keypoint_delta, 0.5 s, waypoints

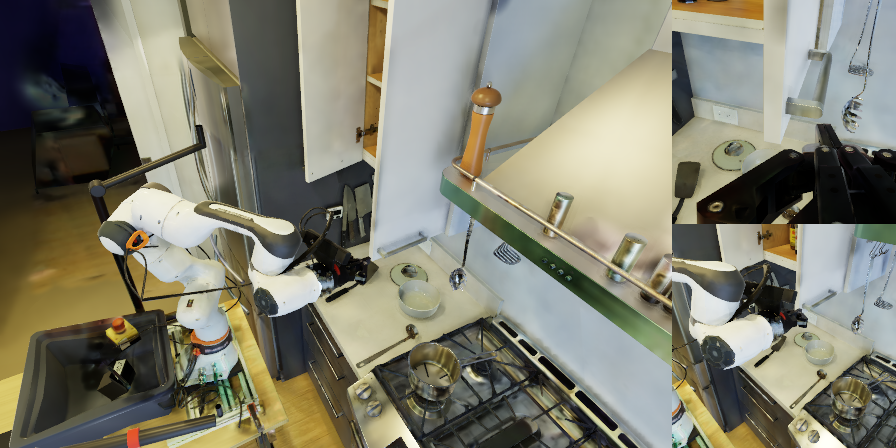R 84 732 823, 70 25 67, 70 -3 -72, 0. Camera 1290, 0 59 81, 100 0 0

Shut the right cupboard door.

R562466541499503499493505505
